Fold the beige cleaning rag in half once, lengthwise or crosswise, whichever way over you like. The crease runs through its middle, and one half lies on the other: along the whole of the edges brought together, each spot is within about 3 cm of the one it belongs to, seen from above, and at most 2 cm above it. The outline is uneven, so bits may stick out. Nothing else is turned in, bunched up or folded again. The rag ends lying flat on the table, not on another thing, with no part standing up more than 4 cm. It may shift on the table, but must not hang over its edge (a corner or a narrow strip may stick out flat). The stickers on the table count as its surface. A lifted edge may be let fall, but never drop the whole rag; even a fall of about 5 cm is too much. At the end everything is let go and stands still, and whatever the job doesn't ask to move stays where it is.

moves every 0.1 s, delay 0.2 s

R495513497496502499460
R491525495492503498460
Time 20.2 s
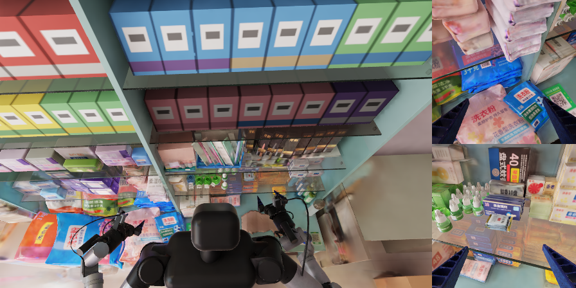C556 R567796368471527592595500530104e599749243 L384798337528559576594501465103e392744226

R484537492488505497460
R481545490486506496465
R477547490485506497478
R478548490485506497491
R478547490485506497500
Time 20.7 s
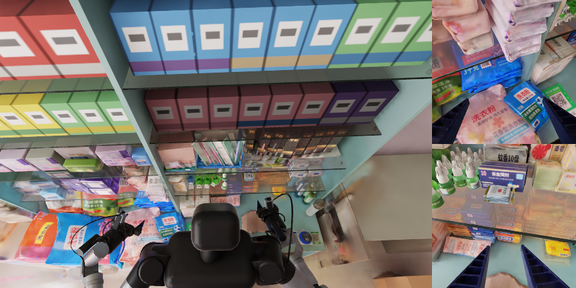C556 R562815363482547587598499521041e591760242 L384798337528559576594501465103e392744226

R479549490484506497500
R479549490484506497500
R479549490485506496500
R479549489485506496500
R478550489484506497500
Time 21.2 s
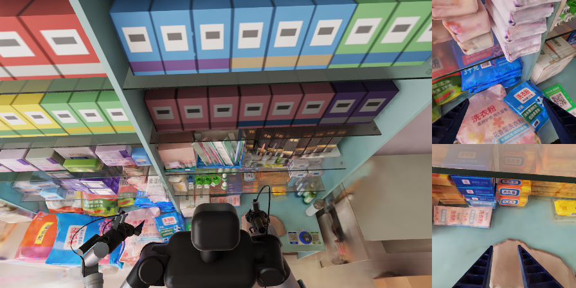C556 R553838358495569573599496511036e576777247 L384798337528559576594501465103e392744226

R479550489484506497500
R479550489484506496500e481517535
R482544490486506496500e490512536
R485537493488504496500
R489527494491503498500
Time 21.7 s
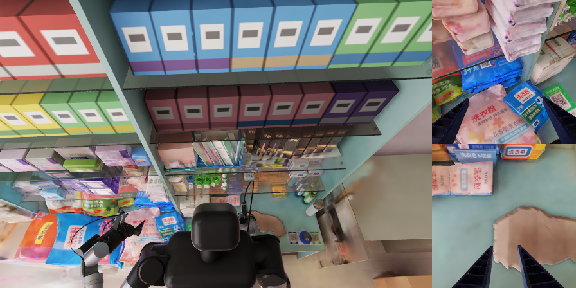C556 R542866351509587548599490500036e560789261 L384798337528559576594501465103e392744226

R492518496494502499500e502503520
R498509498e508500513
R501502501
hold
hold
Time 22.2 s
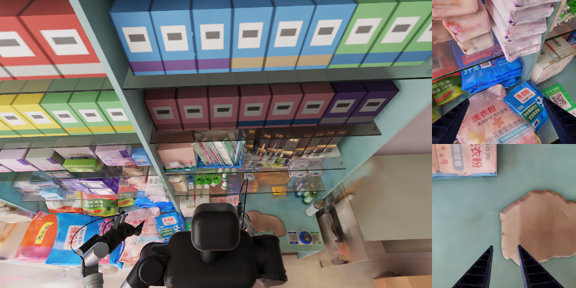C556 R538877349514592537599486497036e557792272 L384798337528559576594501465103e392744226

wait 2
R503515501
R505530503500499500500
R505527501
R502520500e509499514
R499520501e509499516
R501516500
